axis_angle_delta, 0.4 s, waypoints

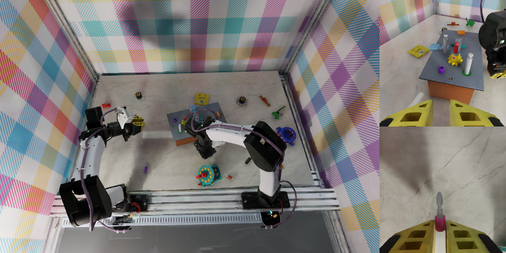R 218 -51 22, 0 -1 -100, -87 -49 1, 8. L 288 216 212, 45 -84 -31, -88 -47 0, 14. Camera -162 21 959, 49 -1 -87, -2 -100 -1

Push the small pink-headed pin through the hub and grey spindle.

right position: 0.0 0.0 -1.3; rotation: 0.97 -0.22 0.13 0.4; gripper: 0.0
left position: 0.0 0.0 0.0; rotation: -0.53 -0.56 -0.63 0.1; gripper: 1.3
